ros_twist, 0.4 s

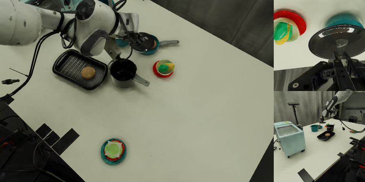R 765 -396 133, 54 -29 -79, 47 88 0, 11. Camera 207 -657 845, 40 21 -89, 44 -90 -1

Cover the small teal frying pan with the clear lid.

twist: {linear: {x: 0.074, y: -0.006, z: -0.039}, angular: {x: -0.06, y: 0.01, z: -0.21}}
gripper: {position: 0.000}
